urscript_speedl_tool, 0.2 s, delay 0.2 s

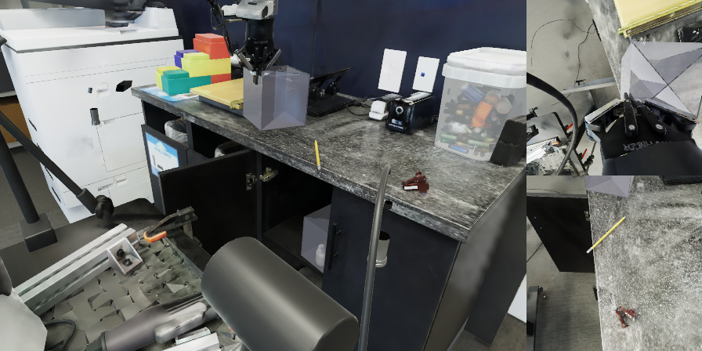R -18 224 989, -6 99 13, 91 0 42, 4. Camera 401, 0 48 88, 100 0 0

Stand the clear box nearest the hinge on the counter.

speedl(in_tool([-0.008, 0.004, 0.050, 0.00, 0.00, 0.00]), a=5)
rq_move(254)
